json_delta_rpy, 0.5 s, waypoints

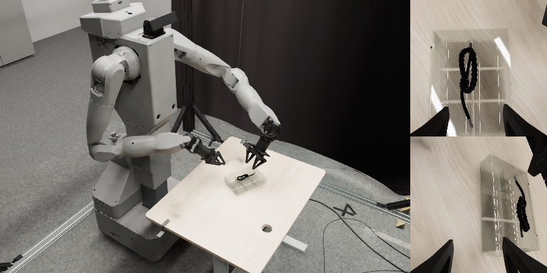R 426 61 87, 68 40 -62, 73 -38 57, 50. L 573 105 113, -25 -47 -84, -88 48 0, 54. Camera 1215 -1293 1323, -45 69 -56, 84 55 0

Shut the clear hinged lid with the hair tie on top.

{"right": {"position": {"x": -3.3, "y": 0.8, "z": -2.1}, "rotation": {"roll": -0.1, "pitch": 0.3, "yaw": 0.2}}, "left": {"position": {"x": 7.1, "y": 15.9, "z": 11.1}, "rotation": {"roll": -0.1, "pitch": -0.5, "yaw": 0.2}, "grip": 0.61}}
